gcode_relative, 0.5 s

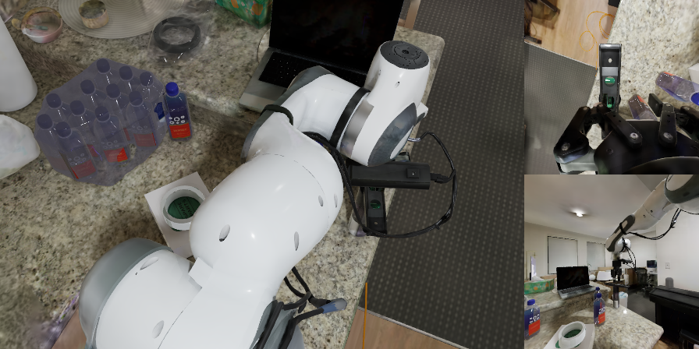R 551 -167 223, 1 0 -100, -24 97 0, 72. Camera -10 -130 1034, 54 16 -83, 29 -96 0

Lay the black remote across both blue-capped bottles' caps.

G91 G1 X0.6 Y-17.2 Z0.3 A0.2 B-0.3 C-0.6 S72.1
